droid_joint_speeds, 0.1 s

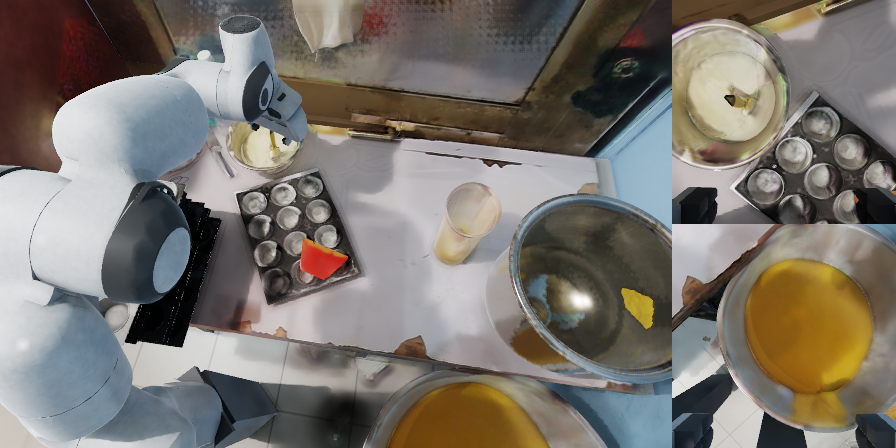R joints 0 -38 1 -159 0 121 45, 330 -216 316, 0 -2 -100, 1 -100 2, 78. L joints 28 22 9 -106 -7 126 64, 506 595 235, 0 -4 -100, 38 -92 4, 78. Camera 274 45 966, 26 33 -91, 79 -62 0

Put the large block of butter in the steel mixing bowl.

[0.00, 0.00, 0.00, 0.00, 0.00, 0.00, 0.00, 0.00, 0.12, 0.10, 0.08, 0.07, 0.06, 0.07, 0.17, 0.00]
